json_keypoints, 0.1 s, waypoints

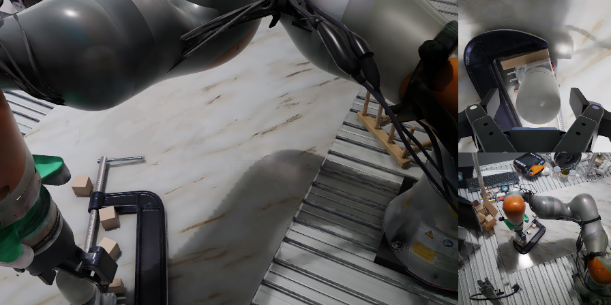R 467 367 87, -4 -8 -100, 96 28 -6, 84. Camera 82 549 750, 34 -57 -75, -89 -46 -5
{"arm": {"points": [471.6, 376.7, 206.8, 417.0, 352.0, 90.6, 516.3, 381.5, 84.1]}}

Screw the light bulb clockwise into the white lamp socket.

{"arm": {"points": [466.3, 377.9, 211.9, 422.3, 347.1, 92.6, 514.0, 396.1, 91.5]}}
